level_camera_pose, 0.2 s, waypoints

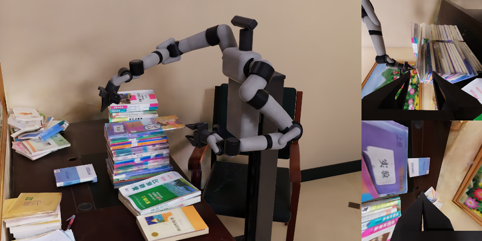R -356 624 1852, -44 89 -11, -82 -45 -34, 0. L 32 706 1797, -74 2 68, 2 100 0, 50. Camera 967, 0 34 94, 100 0 0
R411656713456589489418455466000 L508677699426502568502600500050

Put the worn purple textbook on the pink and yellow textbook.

R411656713455589489418455466000 L504675704428500569500600500050
